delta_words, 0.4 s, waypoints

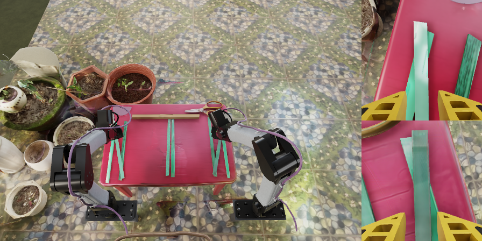R 190 980 448, 10 90 42, 97 0 -23, 25. L -337 963 445, -12 88 45, 96 -1 28, 25. Camera 995, -1 88 47, 100 1 0

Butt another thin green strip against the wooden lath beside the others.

R down 3 near 2 tipaway 0 close 3 L away 1 tipaway 0 open 1
